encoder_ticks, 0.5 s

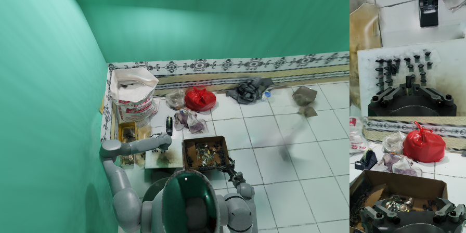R joints -106 76 55 116 9 -13 -32, 315 -324 255, 80 24 -55, 29 -96 2, 97. L joints -9 -60 80 -88 -140 21 -64, 440 131 168, 12 15 -98, -9 -98 -16, 10. Camera 46 35 1534, 44 -2 -90, -4 -100 0
838,2913,2676,3364,2150,1896,1679,97,1941,1364,2956,1051,457,2286,1324,10

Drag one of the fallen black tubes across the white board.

838,2913,2676,3364,2150,1896,1679,97,1983,1309,2891,1099,366,2100,1252,7
